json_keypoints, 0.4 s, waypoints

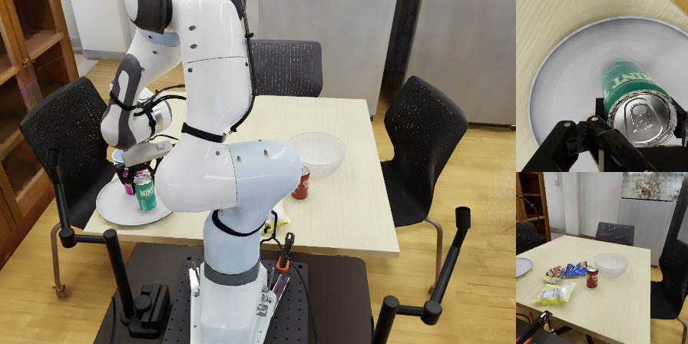R 393 327 86, -1 0 -100, -60 80 1, 58. Camera -620 -103 919, 80 7 -60, 9 -100 0
{"arm": {"points": [395.1, 327.2, 206.1, 417.0, 295.6, 85.9, 370.0, 358.1, 86.4]}}

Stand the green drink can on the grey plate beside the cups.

{"arm": {"points": [391.4, 325.5, 204.5, 422.3, 282.8, 84.2, 359.3, 369.1, 84.8]}}
